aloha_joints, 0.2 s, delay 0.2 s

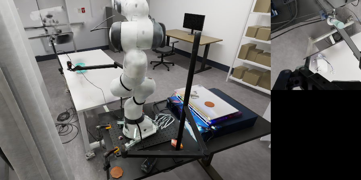R joints -104 -35 -4 -122 -2 92 3, 355 -122 516, 7 0 -100, 34 94 2, 87. Camera -766 255 836, 81 -28 -51, -33 -94 0
[-1.808, -0.610, -0.075, -2.129, -0.026, 1.600, 0.060, 0.99]

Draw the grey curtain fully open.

[-1.643, -0.691, 0.063, -2.135, 0.047, 1.594, -0.034, 1.00]
